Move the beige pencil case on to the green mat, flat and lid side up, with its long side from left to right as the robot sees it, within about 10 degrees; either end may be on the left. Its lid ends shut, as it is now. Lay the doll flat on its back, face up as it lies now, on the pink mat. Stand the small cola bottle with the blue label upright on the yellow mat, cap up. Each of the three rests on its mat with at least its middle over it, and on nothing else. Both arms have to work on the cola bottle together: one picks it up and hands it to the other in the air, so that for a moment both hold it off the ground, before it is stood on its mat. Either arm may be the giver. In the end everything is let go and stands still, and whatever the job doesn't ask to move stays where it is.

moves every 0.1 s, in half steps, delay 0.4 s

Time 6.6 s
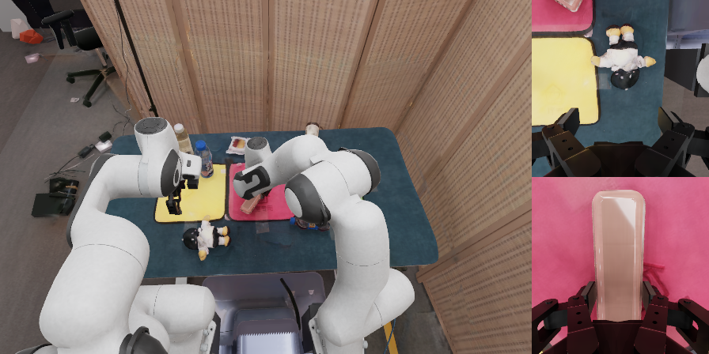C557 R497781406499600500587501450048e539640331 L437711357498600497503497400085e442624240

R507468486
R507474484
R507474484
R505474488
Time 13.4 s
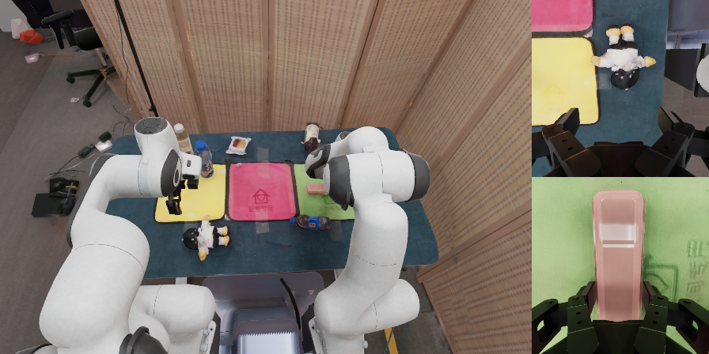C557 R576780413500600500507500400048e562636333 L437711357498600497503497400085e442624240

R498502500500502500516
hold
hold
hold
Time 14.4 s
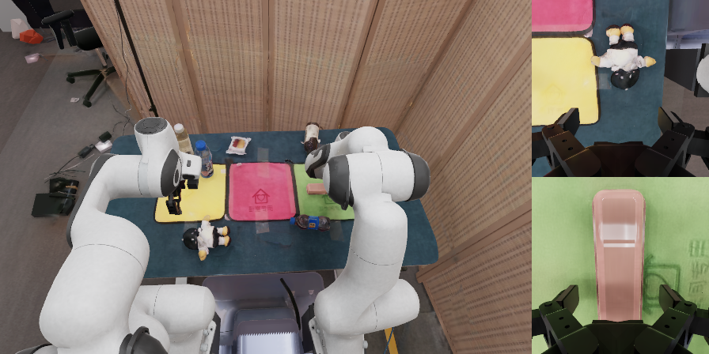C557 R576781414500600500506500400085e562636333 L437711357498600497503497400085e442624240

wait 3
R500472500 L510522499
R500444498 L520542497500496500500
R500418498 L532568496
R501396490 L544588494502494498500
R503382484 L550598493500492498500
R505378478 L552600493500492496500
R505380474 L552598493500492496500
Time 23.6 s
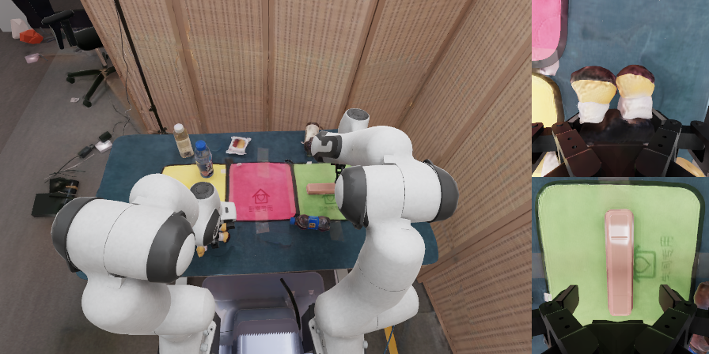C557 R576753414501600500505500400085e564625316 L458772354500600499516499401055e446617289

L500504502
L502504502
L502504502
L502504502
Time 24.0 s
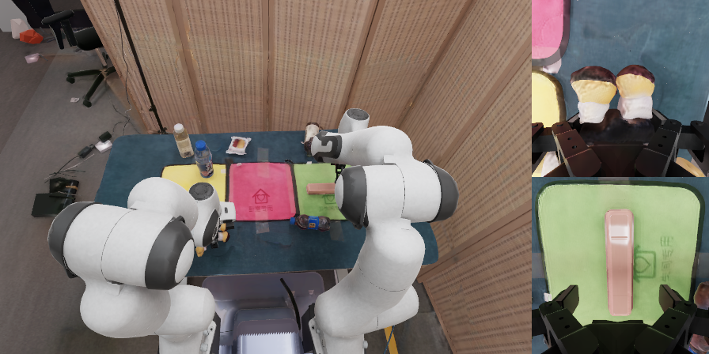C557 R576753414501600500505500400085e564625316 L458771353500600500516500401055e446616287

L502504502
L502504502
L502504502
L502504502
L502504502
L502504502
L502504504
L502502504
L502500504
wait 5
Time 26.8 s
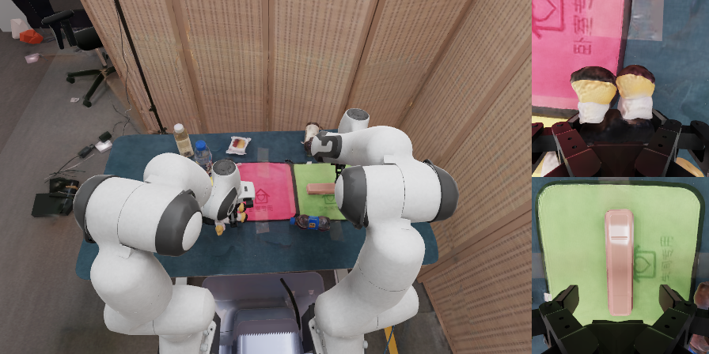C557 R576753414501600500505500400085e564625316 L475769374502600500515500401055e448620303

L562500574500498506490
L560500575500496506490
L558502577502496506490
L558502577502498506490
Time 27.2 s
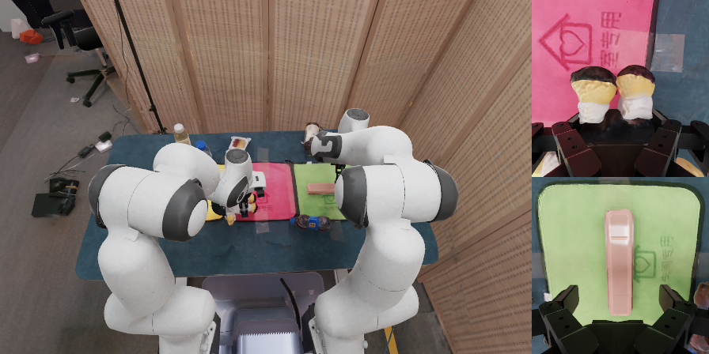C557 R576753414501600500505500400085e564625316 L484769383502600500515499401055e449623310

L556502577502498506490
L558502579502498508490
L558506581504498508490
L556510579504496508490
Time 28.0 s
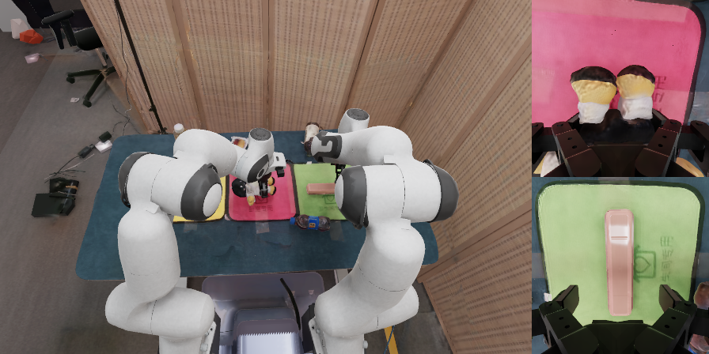C557 R576753414501600500505500400085e564625316 L504768405503600498514497401055e454633326

L511524527505498510490
L505522520505498510490
L501518516506498508490
L499516512506498508490
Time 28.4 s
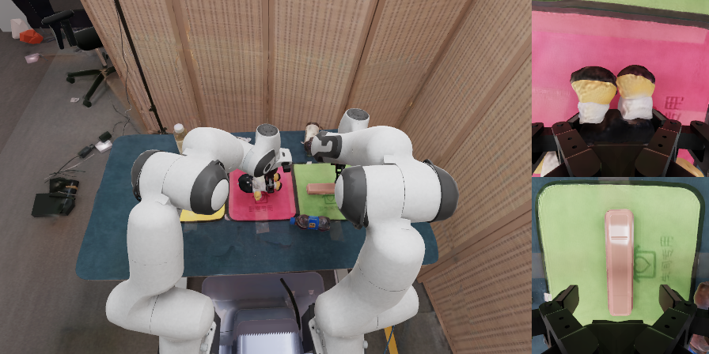C557 R576753414501600500505500400085e564625316 L509772411504600497515497401055e457639331

L497514512508498508490
L497514512508498508490
L499514514508498508490
L501512514510498507490
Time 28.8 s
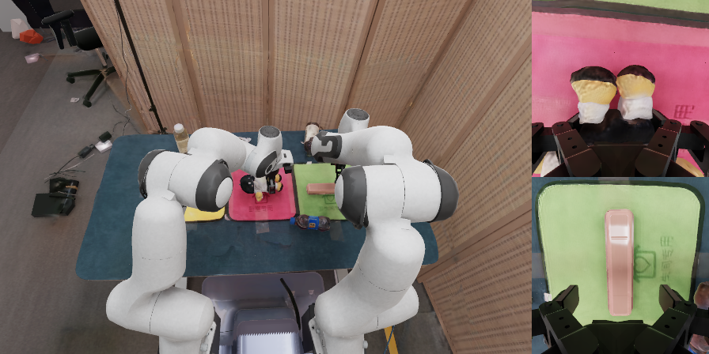C557 R576753414501600500505500400085e564625316 L510776412503600496515496401055e458642334

L503510514510498507490
L503508514510498507490
L501504514510498507490
L501504514510498507490
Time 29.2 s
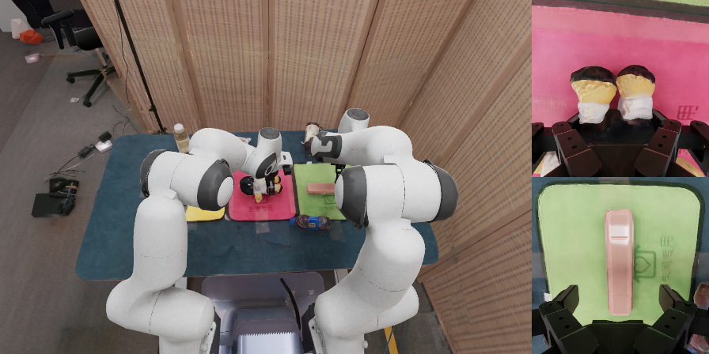C557 R576753414501600500505500400085e564625316 L510779412503600495515495401055e458644336

L501504512510498507530
L501502512508498506530
L501502512508498506530
L501502512508498506523
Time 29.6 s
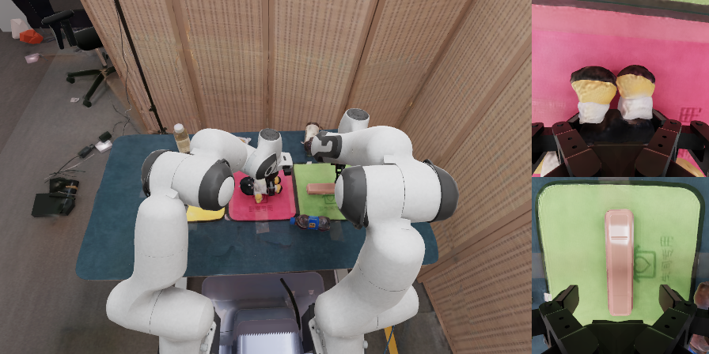C557 R576753414501600500505500400085e564625316 L510780412502600496515495401055e459645336

L501500510508498504511
L504500506504498502500
hold
hold
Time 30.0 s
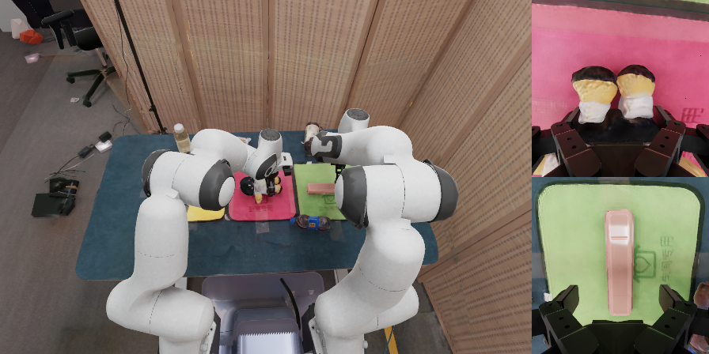C557 R576753414501600500505500400085e564625316 L510781413501600497515497401079e459645336

L496498502
hold
hold
hold
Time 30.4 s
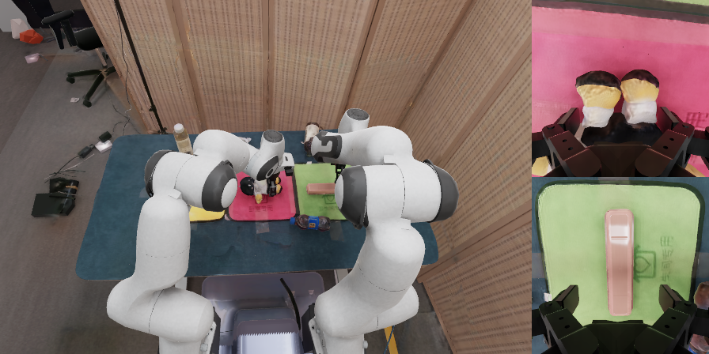C557 R576753414501600500505500400085e564625316 L511781414500600499515499401085e460645336

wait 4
L500470498
L500440498
L498412496
L496390492
L493380486
L491380481
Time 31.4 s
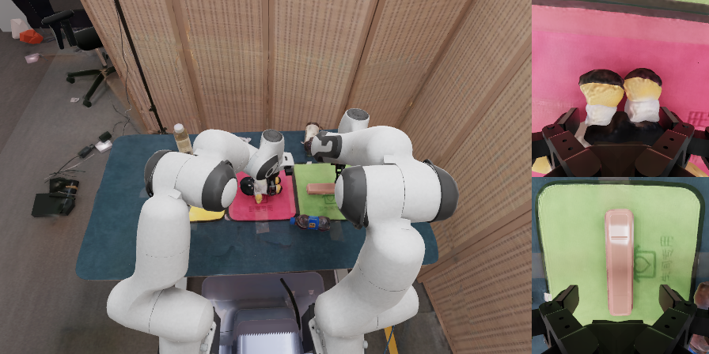C557 R576753414501600500505500400085e564625316 L510780415500600500516500401085e460645336

R491500479 L484390469
R480498461500502502500 L474398459
R467498438500504500500 L459412444494502496500
R460496422502506500500 L446424433494504496500
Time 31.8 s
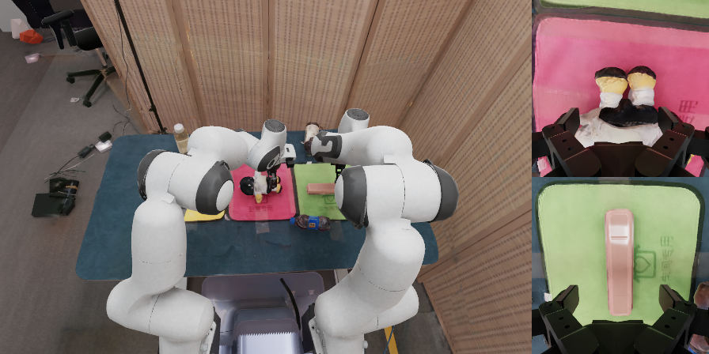C557 R576753414501600500505500400085e564624316 L510767417499600501516502401085e459639331

R455494413502508500500 L432434422496504496500
R455492409502508498500 L427442414496504496500
R457492409500506496500 L423446410496502498500
R459492410500506494500 L423448410496502498500
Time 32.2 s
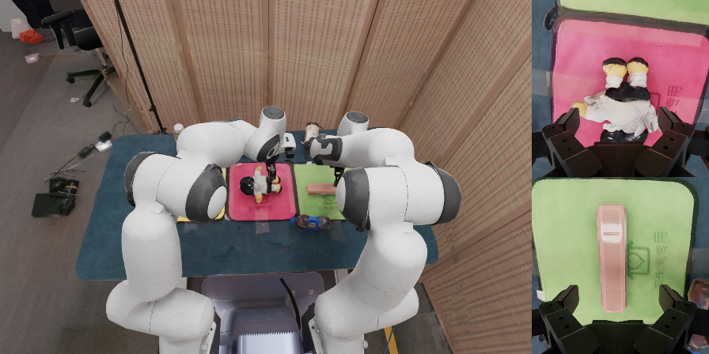C557 R574754410499600500505500400085e564623313 L507752416498600502517502402085e456632324

R461494412502506494500 L425448410496504496500
R461494414502506494500 L425448412496504496500
R461498414502506494500 L423448412496504496500
R461500414502506496500 L423448412
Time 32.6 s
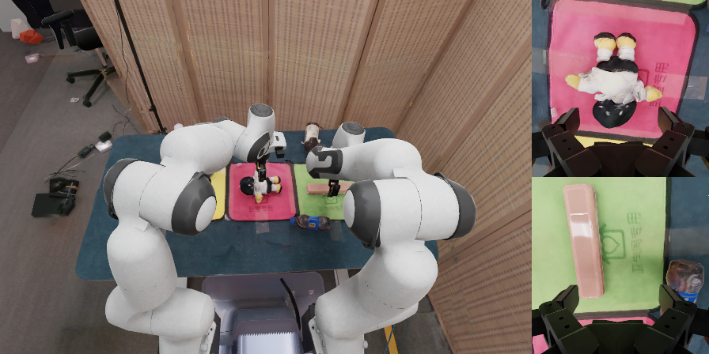C557 R567753397498600500500500400085e565620304 L497744409498600501517502402085e452625313

R461508416502504496500 L423450414
R462516418502504496500 L425450414
R470534430502504494500 L425450416
R475550445502504494500 L427452416498502494500
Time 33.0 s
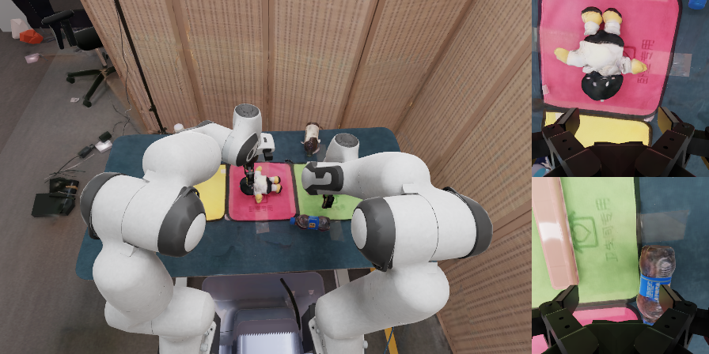C557 R561754385498600499497499400085e567617295 L487738400498600500517501401085e449620301

R484542465 L427452416498502494500
R491528483 L429452416500502494500
R496514500 L431454416500502494500
R498508508 L433454416500502492500
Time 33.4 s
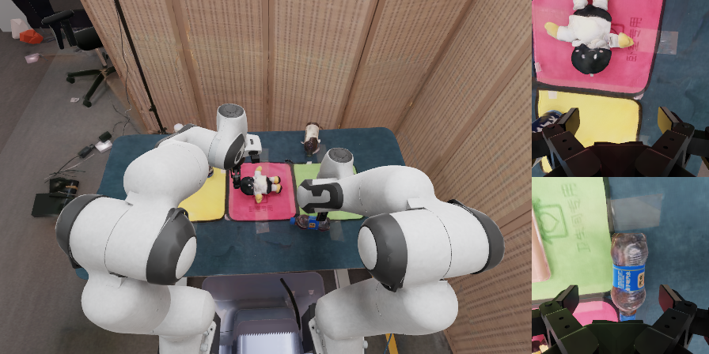C557 R555757373498600500494499400085e567616288 L476731393497600500517500401085e447617288

R500506508 L433456414498504492500
R500508508 L435456416500504492500
R500508506 L458470434500504492500
R502508506 L463474438500504492500
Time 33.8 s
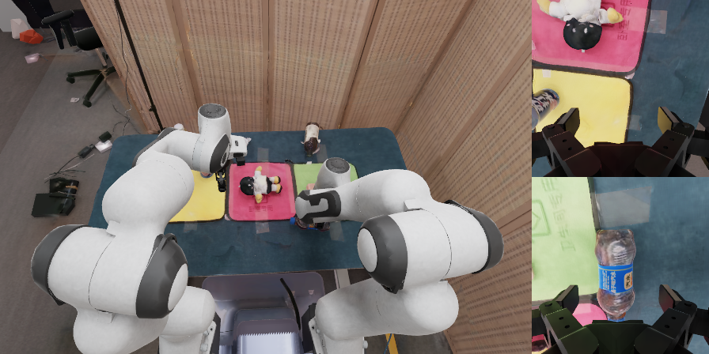C557 R554760369498600500493500400085e567616288 L464723385496600500517500402085e445616275

R504506506 L467478440500504492500
R506504506 L467480442498504492500
R504502506 L477486453500504492500
L478488455500504492500
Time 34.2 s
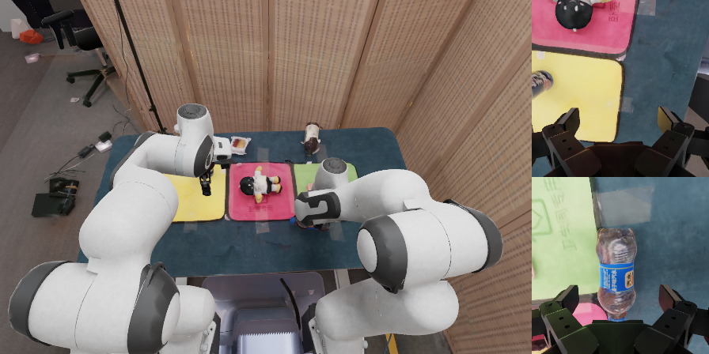C557 R553760369500600501493501400085e567616288 L455717378496600500517500402085e444616264

L482492457500504494500
L484492457500506494500
L486494461500506494500
L486494463500506494500
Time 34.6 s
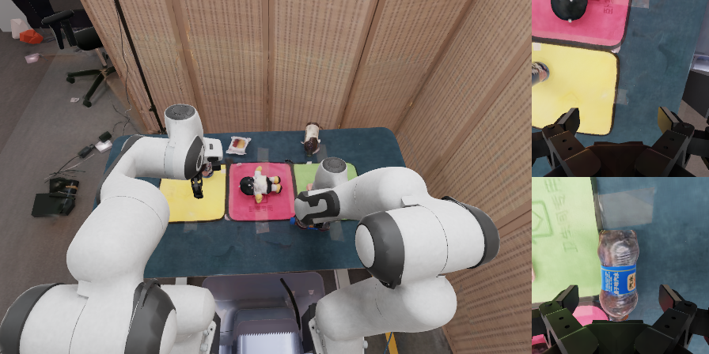C557 R554761370501600500493500400085e567616290 L449713373497600500518500402085e443618257

L486494463500506494500
L486494463500506496500
L486496463500506496500
L490498467500506496500
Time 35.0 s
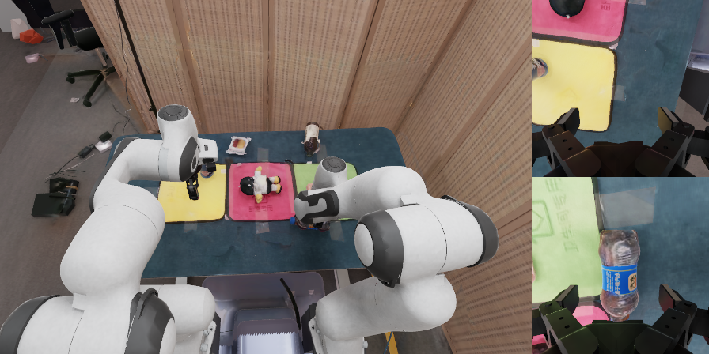C557 R554761371501600500493500400085e566616290 L447712371498600500518500402085e443619254

L494502470500506496500
L495504474500506496500
L497504474500506496500
L497504476500506496500
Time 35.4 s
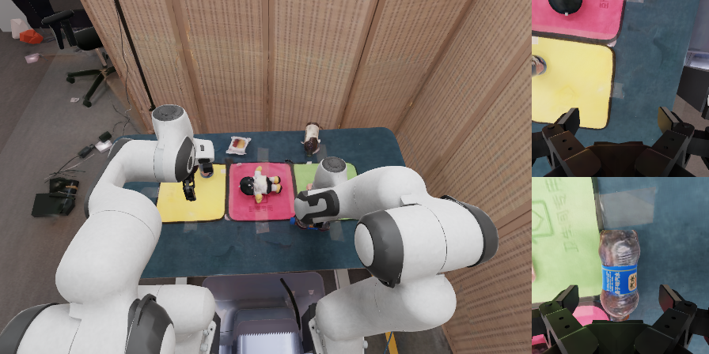C557 R554761371501600500493500400085e566616290 L445710369498600500518500402085e443619252

L497504476500506496500
L499504478
L501502482
L505500490
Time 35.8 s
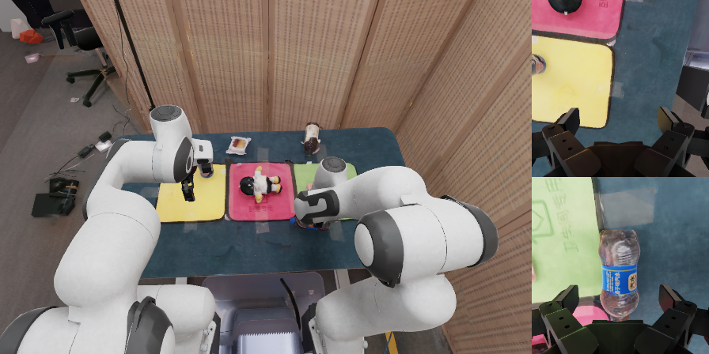C557 R554761371501600500493500400085e566616290 L444710368498600500518500402085e443620250

L506498496
L506500502
L506500504
L504502504
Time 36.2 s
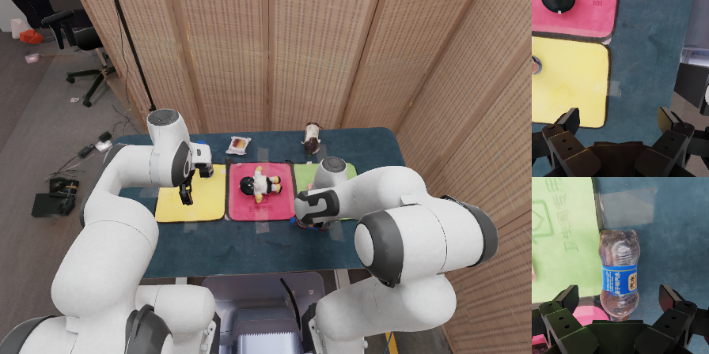C557 R554761371501600500493500400085e566616290 L443711366499600500516500401085e443621248

L502502504
L502502504
L500502506
L500502506
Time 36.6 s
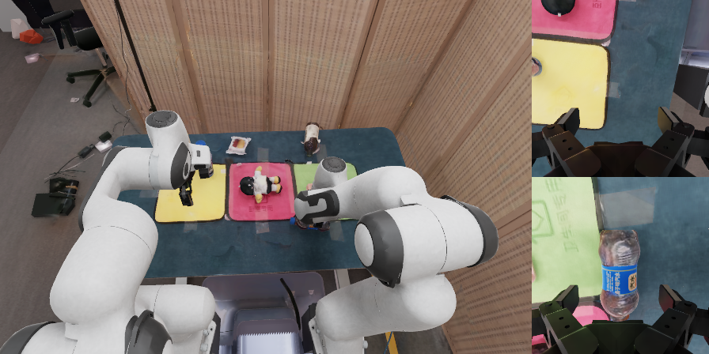C557 R554761371501600500493500400085e566616290 L444710365500600500516501401085e443621246

L500502506
L500502504
L502502506
L502500506
L502500506
L502498506
L502496506
L500496504
hold
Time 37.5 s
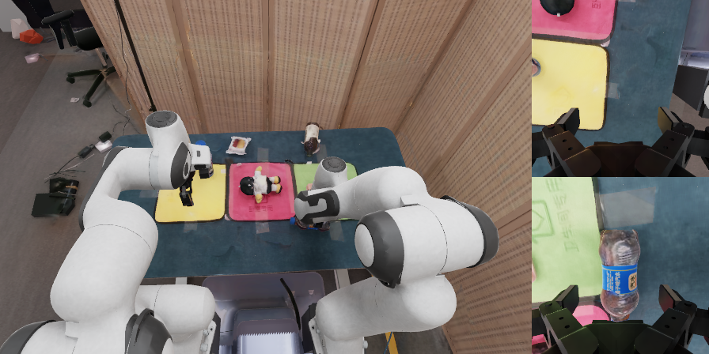C557 R554761371501600500493500400085e567616290 L444711365500600500516500401085e443621247

hold
hold
hold
R500518500
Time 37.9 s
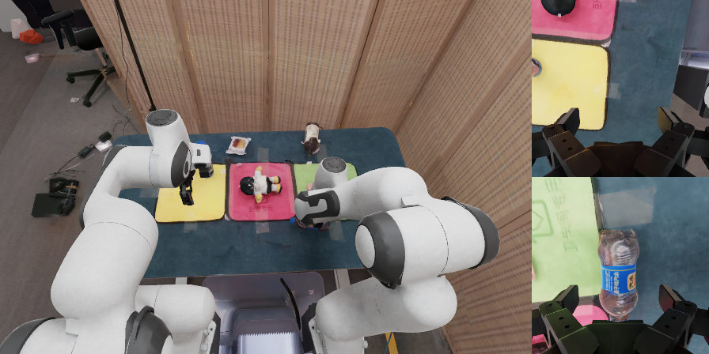C557 R554761370501600500493500400085e567616290 L444710365500600500516500401085e443621248

R500536502
R500558502
R500576508
R499586510
R499588512
R497582514
R495574514
